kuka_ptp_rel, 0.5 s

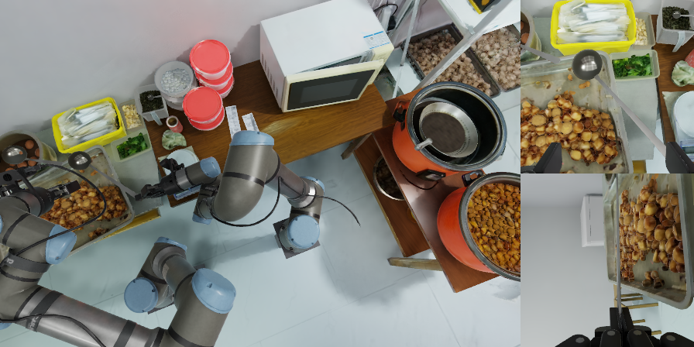R joints -33 -122 -124 53 122 84, 335 227 223, 2 98 -20, -1 -20 -98, 4. L joints -46 -55 -109 -86 71 41, 379 367 425, 48 -1 -88, -1 -100 1, 88. Camera 0 -135 1242, 25 -9 -96, -35 -94 0

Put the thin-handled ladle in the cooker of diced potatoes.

R: PTP_REL {A1 -9.47, A2 9.16, A3 -0.47, A4 -0.84, A5 14.28, A6 5.11}
R: GRIP(0.0)
